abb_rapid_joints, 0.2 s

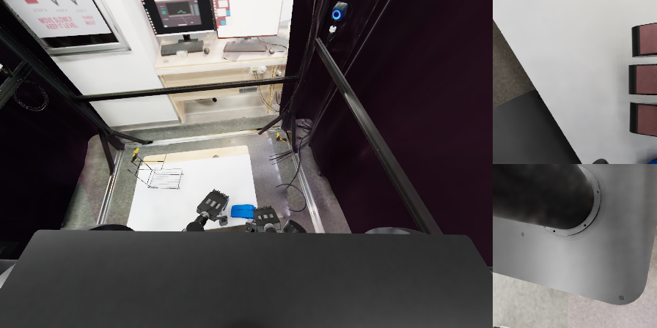R joints 102 -99 -140 -71 -31 56 52, 242 -48 114, -1 75 -67, 33 -63 -70, 94, tips -31 87 166, 15 188 209, 9 213 185, 12 233 155. L joints 92 104 100 61 132 4 73, 347 157 74, -6 -76 -65, -72 -42 56, 51, tips -24 -98 158, -27 -147 162, -32 -170 139, -32 -189 112. Torso joints 39. Base. Camera 115 0 1051, 51 1 -86, 1 -100 -1
T_ROB_R: MoveAbsJ [101.5,-99.5,-140.2,-70.7,-30.8,56.0,52.3], vmax, fine, tool0;
T_ROB_R: g_MoveTo 94.2;
T_ROB_R: Set_thumb [-31.3,87.3,166.1];
T_ROB_R: Set_index [14.7,187.7,208.9];
T_ROB_R: Set_middle [9.5,212.9,184.6];
T_ROB_R: Set_ring [11.6,232.7,155.0];
T_ROB_L: MoveAbsJ [91.5,103.9,99.8,61.0,131.7,4.3,73.0], vmax, fine, tool0;
T_ROB_L: g_MoveTo 50.8;
T_ROB_L: Set_thumb [-23.9,-98.0,157.6];
T_ROB_L: Set_index [-26.6,-147.3,161.9];
T_ROB_L: Set_middle [-32.0,-169.6,138.5];
T_ROB_L: Set_ring [-32.5,-189.1,112.2];
Set_torso [39.5];
Set_base [0.0,0.0,0.0];

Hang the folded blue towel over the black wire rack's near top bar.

T_ROB_R: MoveAbsJ [101.7,-98.8,-139.3,-73.1,-29.2,57.3,50.1], vmax, fine, tool0;
T_ROB_R: g_MoveTo 95.1;
T_ROB_R: Set_thumb [-31.5,87.2,166.2];
T_ROB_R: Set_index [16.3,188.8,209.9];
T_ROB_R: Set_middle [11.0,214.5,185.8];
T_ROB_R: Set_ring [12.8,233.7,155.7];
T_ROB_L: MoveAbsJ [91.5,104.0,101.1,59.6,130.7,2.2,73.1], vmax, fine, tool0;
T_ROB_L: g_MoveTo 50.6;
T_ROB_L: Set_thumb [-24.0,-97.9,157.7];
T_ROB_L: Set_index [-26.5,-147.2,161.8];
T_ROB_L: Set_middle [-32.1,-168.8,137.9];
T_ROB_L: Set_ring [-32.7,-188.5,111.8];
